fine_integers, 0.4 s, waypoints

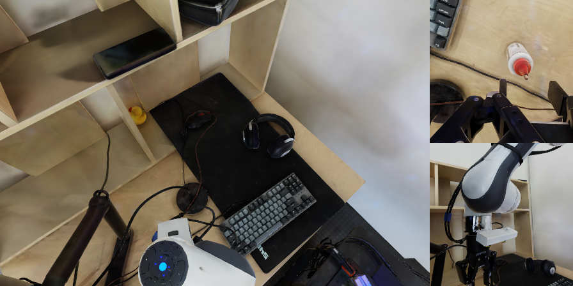R 483 275 183, 1 0 -100, -26 97 0, 52. Camera 441 219 885, 34 -30 -89, -65 -76 1
48293,27467,18261,-4041,31108,-49,5225

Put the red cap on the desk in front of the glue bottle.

47524,27503,12366,-4068,31122,-60,5263
